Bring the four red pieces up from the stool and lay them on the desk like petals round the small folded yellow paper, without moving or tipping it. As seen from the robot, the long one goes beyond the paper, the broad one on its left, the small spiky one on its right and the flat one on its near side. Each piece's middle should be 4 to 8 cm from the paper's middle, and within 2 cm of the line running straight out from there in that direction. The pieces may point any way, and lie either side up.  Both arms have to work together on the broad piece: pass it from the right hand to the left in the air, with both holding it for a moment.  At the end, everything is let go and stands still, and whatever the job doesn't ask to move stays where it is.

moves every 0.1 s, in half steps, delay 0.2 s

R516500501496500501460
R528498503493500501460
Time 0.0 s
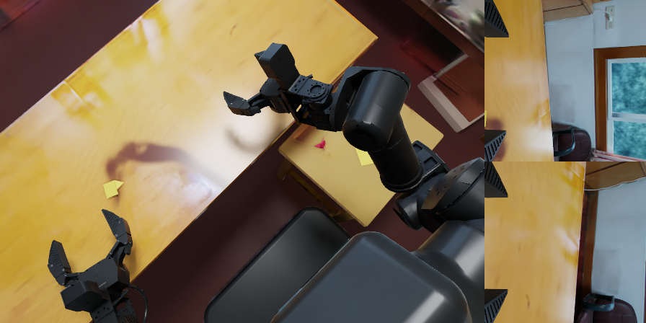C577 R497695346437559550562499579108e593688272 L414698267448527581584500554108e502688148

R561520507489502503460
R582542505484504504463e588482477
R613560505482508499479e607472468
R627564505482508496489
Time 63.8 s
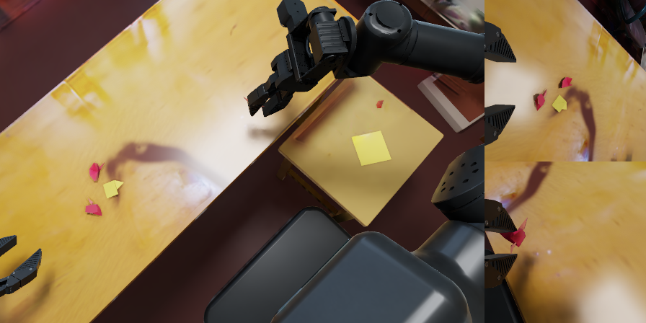C577 R506699324456588483588546512028e616646316 L390699252532571563589499455056e433656157

R380520457501484507490
R384526453503484503490
R385530454504484501490
R387530450508482497490e380504497
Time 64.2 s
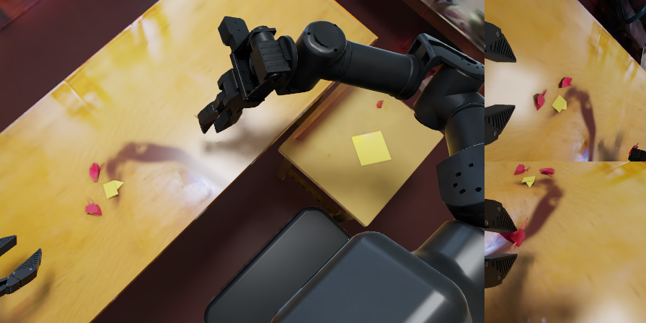C577 R480702315453586478583551522028e591660316 L390699252532571563589499455056e433656157

R388530451513482493490e374492494
R389528450521480487490
R395532450525480480490
R416530454524482479490
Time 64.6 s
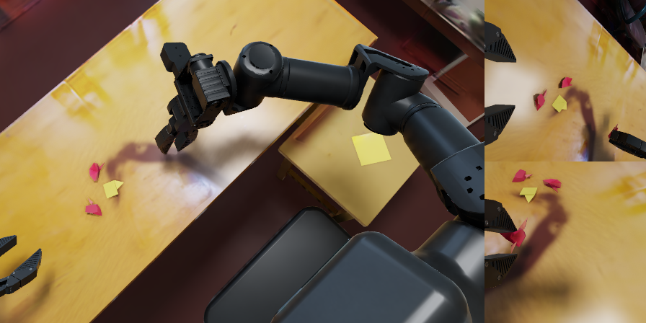C577 R457709306459589480582546535028e566661314 L390699252532571563589499455056e433656157

R436532465524486479490
R460536480520492483490e421454478
R474536486513494487490e445460485
R490534501510496490490
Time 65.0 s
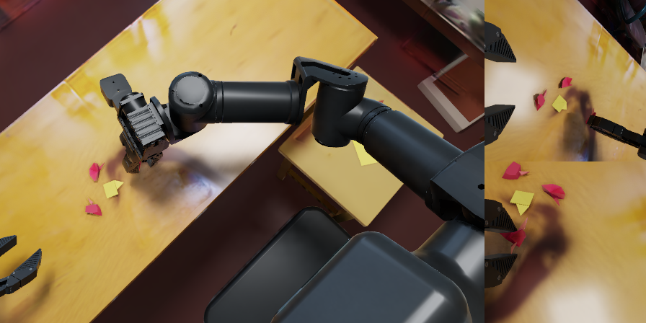C577 R441715297474596491582527550028e542655307 L390699252532571563589499455056e433656157

R496530499506498494490
R499524501
R501520501e496488504
R503514503e499488507
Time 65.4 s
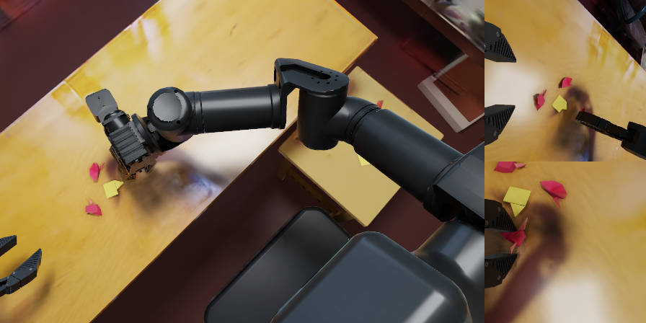C577 R439721296479598495582520553028e535651305 L390699252532571563589499455056e433656157

R504508510
R503504506
R503504506
R501504504
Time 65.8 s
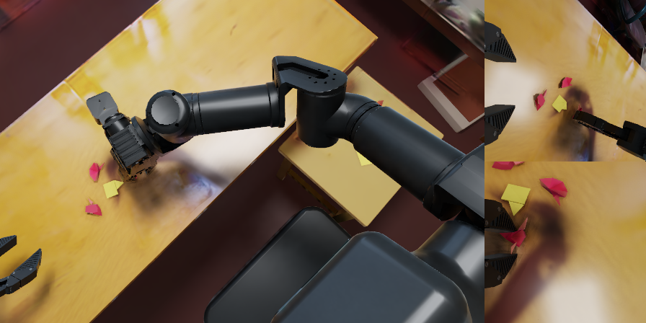C577 R439723295479598495582520553028e534649305 L390699252532571563589499455056e433656157

R501504504
R503502503
hold
hold
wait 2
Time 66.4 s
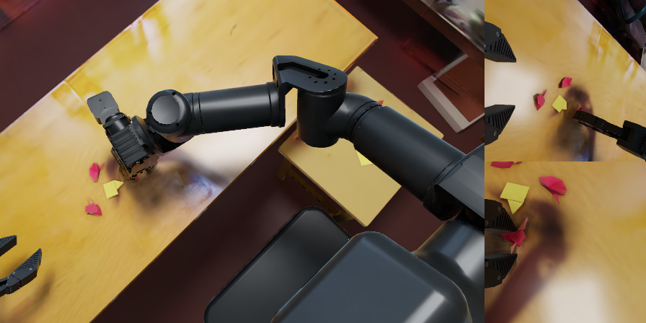C577 R439723296479598496582520553028e534649305 L390699252532571563589499455056e433656157

R500500500500500500520
R500500500500500500520
R500500500500500500517
R500500500500500500507
hold
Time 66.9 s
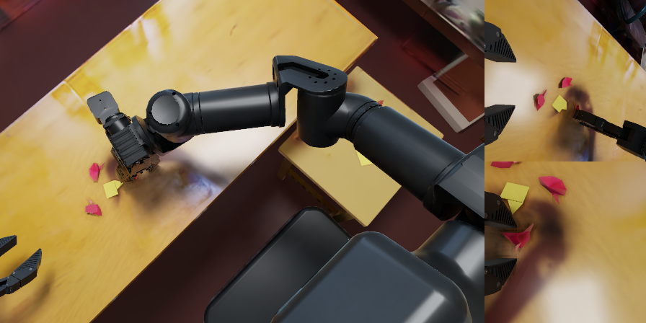C577 R439723296479598496582520553043e534649305 L390699252532571563589499455056e433656157

hold
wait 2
R508480500
R514460500499500501500
R542448500493498507500
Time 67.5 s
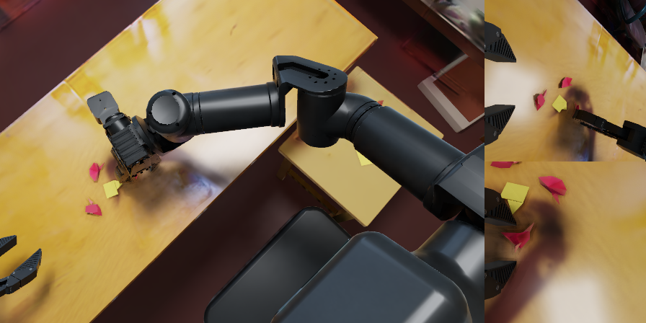C577 R439722296480598496582519554047e536650306 L390699252532571563589499455056e433656157

R571448500490498510500
R600464504489498511500e625508567
R615476501487498513500e639504561
R627492505490498510500
